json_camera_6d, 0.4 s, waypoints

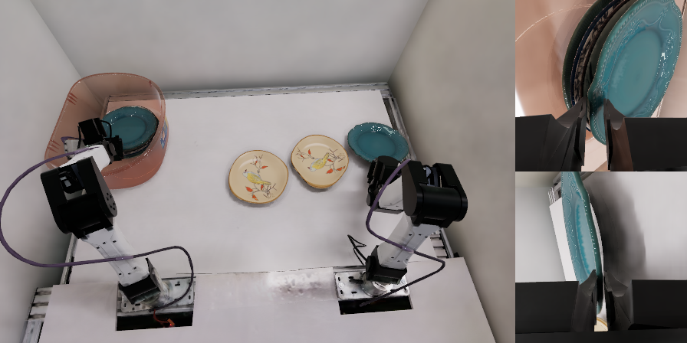R 414 -32 1046, 50 -41 76, -9 85 51, 5. L -472 -79 1037, -39 -11 92, -4 -99 -13, 15. Camera 940, 0 -49 -87
{"right": {"position": [0.414, -0.032, 1.046], "rotation": [0.860, 0.326, -0.392, -0.090, 0.854, 0.512], "gripper": 0.005}, "left": {"position": [-0.472, -0.079, 1.037], "rotation": [-0.920, 0.090, -0.380, -0.042, -0.990, -0.132], "gripper": 0.015}}

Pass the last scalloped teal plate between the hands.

{"right": {"position": [0.402, -0.104, 0.940], "rotation": [0.877, 0.370, -0.307, -0.039, 0.692, 0.721], "gripper": 0.000}, "left": {"position": [-0.470, -0.070, 1.031], "rotation": [-0.924, 0.091, -0.370, -0.062, -0.994, -0.091], "gripper": 0.032}}
